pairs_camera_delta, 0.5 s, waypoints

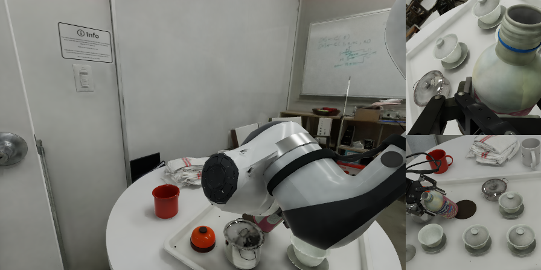R 216 182 529, 57 35 74, 40 67 -63, 67. Camera 435, 2 -97 -26

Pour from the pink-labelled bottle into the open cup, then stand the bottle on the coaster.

position x=+4 y=+9 z=-5 rotation rx=+16.9 ry=+2.4 rz=+18.9 grip=-40
